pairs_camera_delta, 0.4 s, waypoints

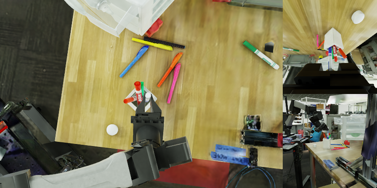R 18 11 836, 0 -57 82, -100 -2 -1, 11. Camera 1023, 0 -9 -100

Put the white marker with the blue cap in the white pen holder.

position x=+4 y=+3 z=+35 rotation rx=-0.5 ry=+0.2 rz=+0.0 grip=-11
